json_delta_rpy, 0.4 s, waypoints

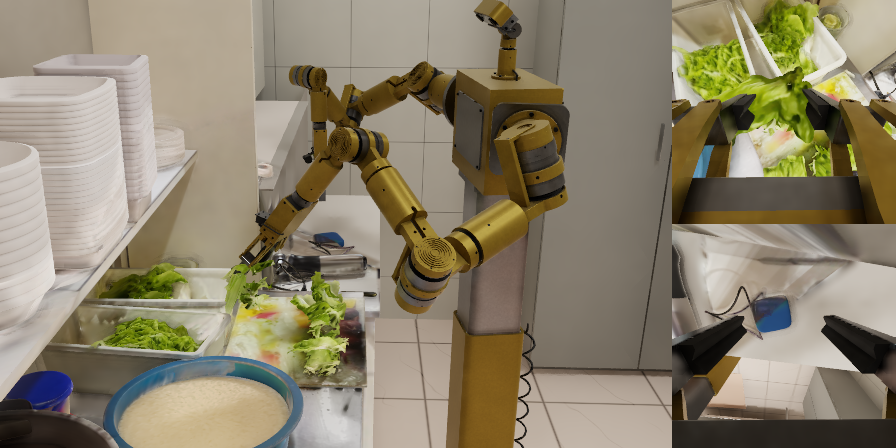R 364 -462 89, -1 1 -100, 0 -100 -1, 91. L 589 357 200, 50 -34 -80, -56 -83 -1, 50. Camera 556 1836 842, -10 -93 -34, -99 10 0

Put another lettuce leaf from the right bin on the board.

{"right": {"position": {"x": 0.2, "y": -0.1, "z": 0.1}}, "left": {"position": {"x": -54.0, "y": 57.9, "z": -56.5}, "rotation": {"roll": 0.2, "pitch": 0.5, "yaw": -2.5}}}
